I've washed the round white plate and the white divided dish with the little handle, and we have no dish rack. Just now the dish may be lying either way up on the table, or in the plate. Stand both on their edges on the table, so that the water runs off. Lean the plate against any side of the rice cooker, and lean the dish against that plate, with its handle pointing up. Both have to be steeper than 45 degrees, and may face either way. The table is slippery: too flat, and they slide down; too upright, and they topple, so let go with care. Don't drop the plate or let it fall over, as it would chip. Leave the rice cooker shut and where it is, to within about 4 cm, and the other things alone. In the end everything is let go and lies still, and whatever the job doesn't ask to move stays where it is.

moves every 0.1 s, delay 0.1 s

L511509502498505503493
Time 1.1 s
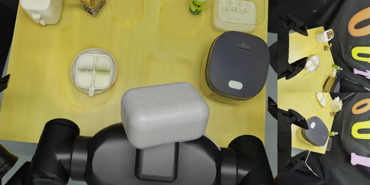C580 R627743297475560576595500531093e584723191 L380743319545559567583501444093e415724221

L522517503497511506493
L537528505494518509479e487486488
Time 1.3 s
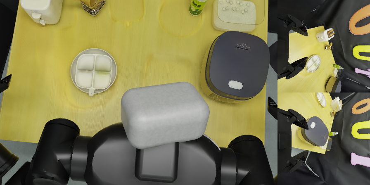C580 R627743297475560576595500531093e584723191 L383745319546561564580502440090e414723221

L544535506493521511482e481481488
L550540504491524513471
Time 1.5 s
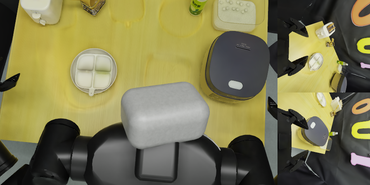C580 R627743297475560576595500531093e584723191 L390751321549567556572506431080e412721219

L552541504491524513479
L553539506491525513472
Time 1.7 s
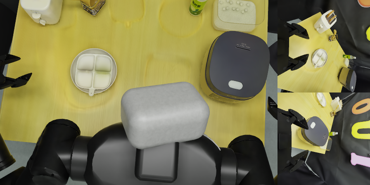C580 R627743297475560576595500531093e584723191 L399759322550575544559507420064e409718219

L553539506491525512480e475485521
L552538507492525512483e475484529
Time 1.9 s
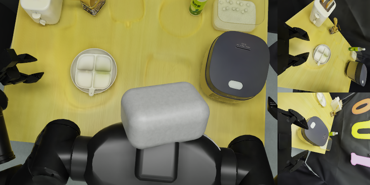C580 R627743297475560576595500531093e584723191 L412769325549583527540506409045e403715224

L551540504492525513491
L550539505492524513500
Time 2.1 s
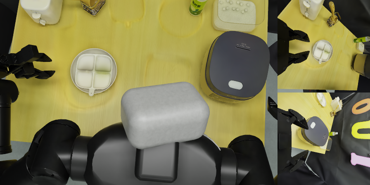C580 R627743297475560576595500531093e584723191 L419775326546587518528505404040e400713229

L549537505492524512500
L541530505493520510500
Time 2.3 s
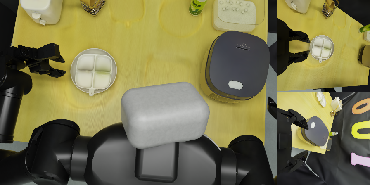C580 R627743297475560576595500531093e584723191 L429782327539592505511501401037e398713237

L533524504494515508500
L518513503497508504500
